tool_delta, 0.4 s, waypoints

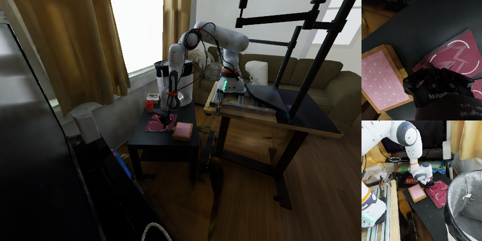R -137 718 974, -10 98 -14, -83 0 56, 1. Camera 744, 0 55 83, 100 0 0

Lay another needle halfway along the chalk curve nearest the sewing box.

R502499502500499501499
